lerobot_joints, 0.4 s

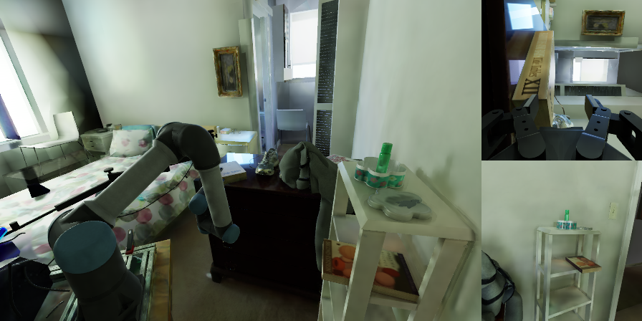R joints -147 -24 109 -264 -64 -90, 417 553 66, 53 85 0, 0 0 100, 58. Camera 272 -501 562, 22 90 -37, 96 -27 -9
{"j1.pos": -147.4, "j2.pos": -24.4, "j3.pos": 108.5, "j4.pos": -264.1, "j5.pos": -64.3, "j6.pos": -90.1, "grip.pos": 68}

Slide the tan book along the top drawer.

{"j1.pos": -147.3, "j2.pos": -24.1, "j3.pos": 108.0, "j4.pos": -263.7, "j5.pos": -64.6, "j6.pos": -90.1, "grip.pos": 68}
